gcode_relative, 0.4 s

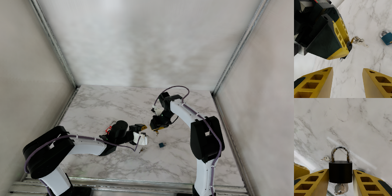R 338 -96 96, -11 38 -92, 39 -83 -39, 32. L 303 -39 115, 49 -78 -39, -69 -8 -72, 39. Camera -86 -49 825, 67 2 -74, 5 -100 2

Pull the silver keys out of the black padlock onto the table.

T1 G91 G1 X-0.5 Y0.7 Z0.2 A-8.6 B6.7 C-37.2 S0.0
T2 G91 G1 X5.3 Y-2.7 Z3.3 A-6.8 B26.7 C12.5 S39.6
